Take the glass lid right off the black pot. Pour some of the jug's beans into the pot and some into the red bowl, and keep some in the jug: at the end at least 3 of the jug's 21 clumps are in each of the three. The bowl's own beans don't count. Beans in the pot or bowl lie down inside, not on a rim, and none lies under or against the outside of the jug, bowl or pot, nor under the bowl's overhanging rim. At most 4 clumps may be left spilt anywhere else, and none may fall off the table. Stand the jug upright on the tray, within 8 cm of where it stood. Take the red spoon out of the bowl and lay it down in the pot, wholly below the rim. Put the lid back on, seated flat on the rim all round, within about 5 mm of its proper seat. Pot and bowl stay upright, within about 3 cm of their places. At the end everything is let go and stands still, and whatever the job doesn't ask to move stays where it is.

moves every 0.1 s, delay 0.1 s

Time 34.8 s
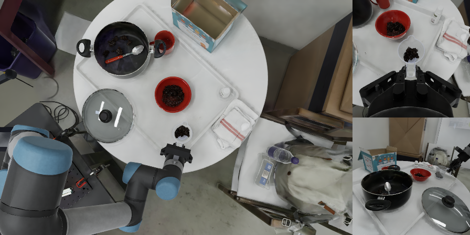C585 R501794247514587546596499473023

R499503501
R499503501
R499503501
R499503501
R500502501
hold
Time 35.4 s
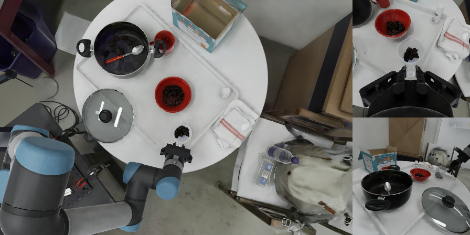C585 R501795247513587547596500473023

hold
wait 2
R500500500500500500522
R500500500500500500522
R500500500500500500522
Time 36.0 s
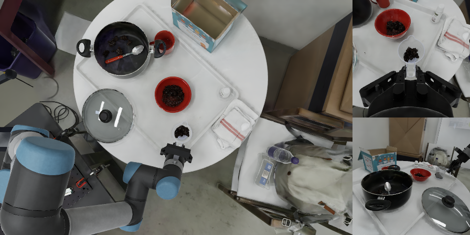C585 R501795247513587547596500473030

R500500500500500500514
R498490494500500500506
R497479489
R487463484499503501511
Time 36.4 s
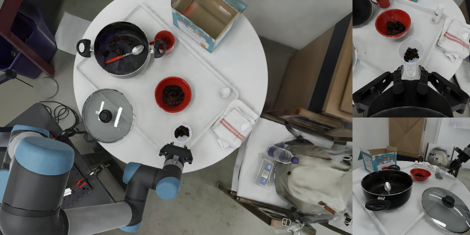C585 R500792245513588547596500473048

R479455484499506502508
R456468501498517505512
R441486518497525507505
R428501531497531510509
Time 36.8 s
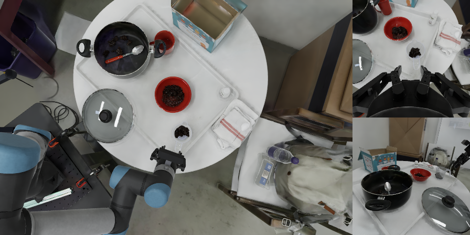C585 R487782246516589542590505456061

R430500531497530509505
R430500532497530509509
R430499532496530509505
R430500532496531510509
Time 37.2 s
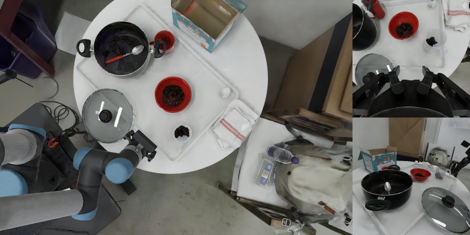C585 R461782257519593532566512426070

R429500532497531510505
R429501532497530509510
R429500532497530509505
R434502530497529509509
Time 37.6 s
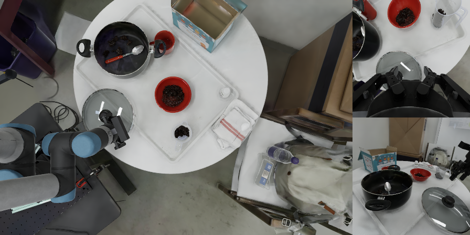C585 R438783267517596522535515408078

R439504528497529509500
R461512520498518505500
R479517513499508502500
R494514504
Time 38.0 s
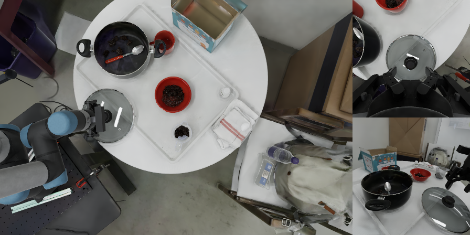C585 R420785277514598514505514401085

R497505501
hold
hold
hold
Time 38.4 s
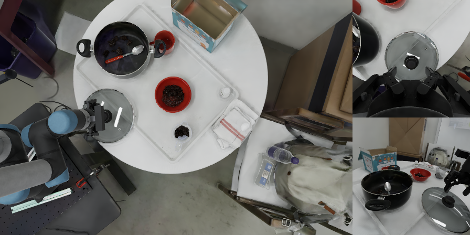C585 R419788278514598514505514401085

hold
R501509501499500500487
R503519502500500500487
R503527503500500500477
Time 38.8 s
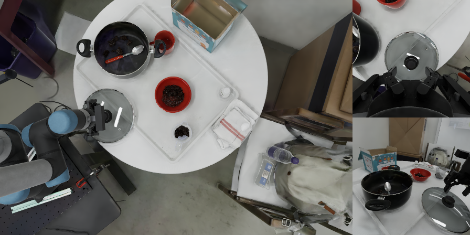C585 R419789278514598514505514401078

R504526504500500500488
R503522503500500500489
R503518503
R501510501
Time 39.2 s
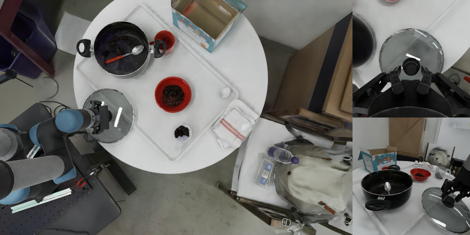C585 R420798279514598514505514401060

R500505501
hold
hold
R500500500500500500460
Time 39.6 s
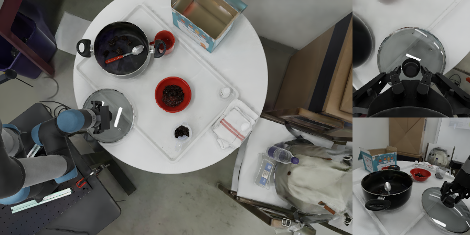C585 R420800279514598514505514401060

R500499500500500500460
R500499500500500500460
R500499500500500500460
R500500500500500500460
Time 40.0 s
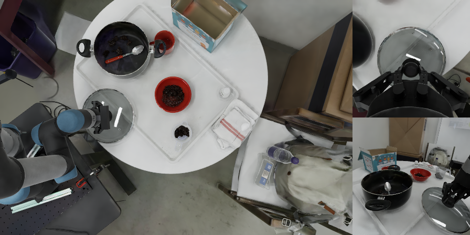C585 R420800279514598514505514401041

R500500500500500500460
R502488502500500500460
R503476503
R507454506
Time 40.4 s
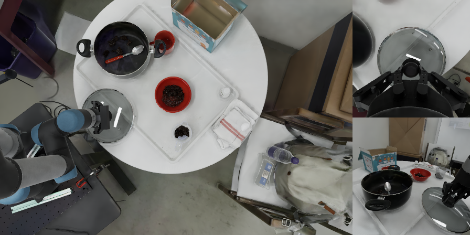C585 R420798279513598514505514401041

R508441507
R511429512
R511428516
R515447537498500501490
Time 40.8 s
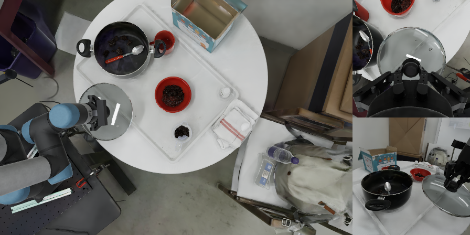C585 R423777282513598514505514401041

R517466556497500503490
R518488572495500504490
R517495573496500504490
R517500574495500504490
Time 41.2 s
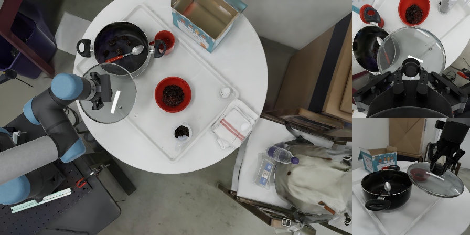C585 R429765302510599510504510401041

R517500573496500504490
R517500574495500504490
R517500574496500504490
R516501570496500504490
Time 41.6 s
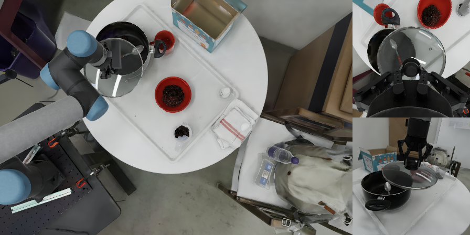C585 R435765329504600504504504400042

R515501565496500504490
R510507545497500503490
R506511528
R502510510
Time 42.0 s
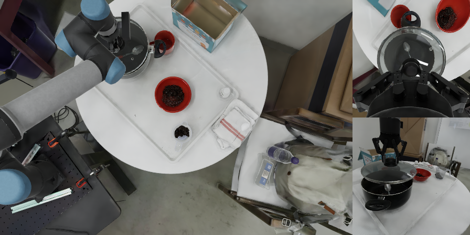C585 R440767350500600500504500400041

R501504505
hold
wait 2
R498506502
R497512502
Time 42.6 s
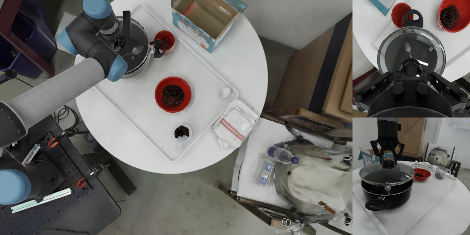C585 R440769352500600500504500400041

R497517502
R498518500
R499516500
R499514499
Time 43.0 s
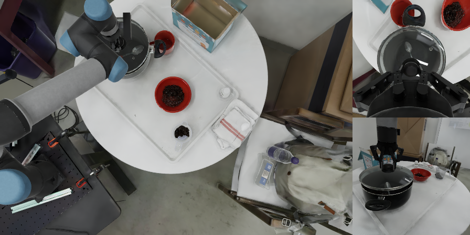C585 R439775352500600500504500400041

R499510500
R499509499
R499507500
R499507499
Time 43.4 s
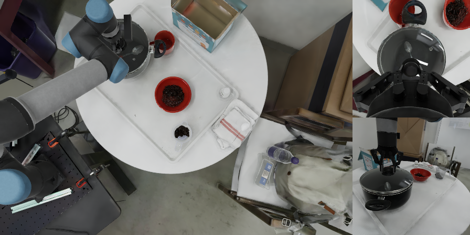C585 R439777352500600500504500400041

R499504499
R499502499
hold
hold
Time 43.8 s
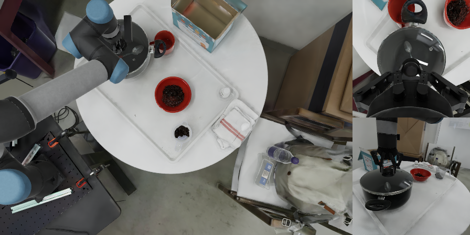C585 R439778352500600500504500400041

R500501499500500500518
R500500500500500500518
R500500500500500500518
R500500500500500500512
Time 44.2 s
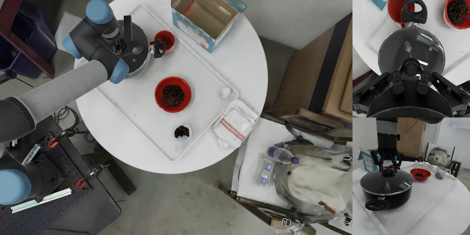C585 R439778352500600500504500400053

R500494500500500500508
R501486500500500500507
R501474500500500500519
R502468501500500500512
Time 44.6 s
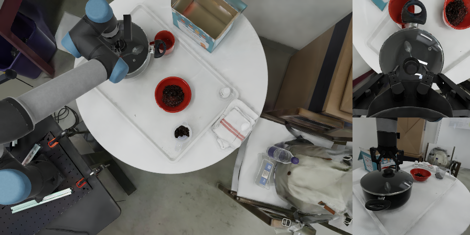C585 R439775352500600500504500400068

R502470501500500500517
R502476501500500500506
R501487501500500500506
R501493501
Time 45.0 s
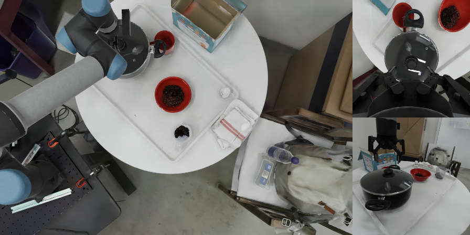C585 R439767352499600499504499400085

R501497500
R501498500
R501498500
hold
hold
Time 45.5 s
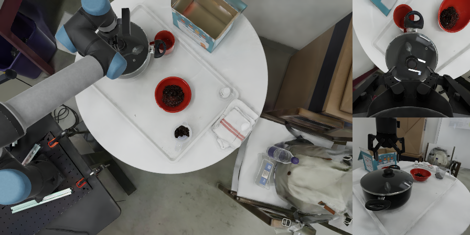C585 R440766352500600500504500400084

hold
hold
hold
hold
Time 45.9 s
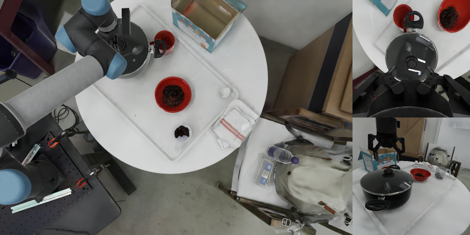C585 R440766352500600500504500400084

hold
hold
hold
hold
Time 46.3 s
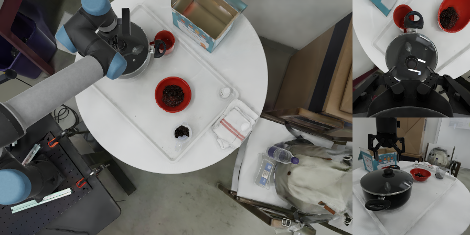C585 R440766352500600500504500400084

hold
hold
hold
hold
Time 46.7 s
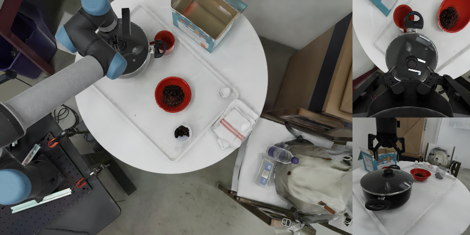C585 R440766352500600500504500400084

done
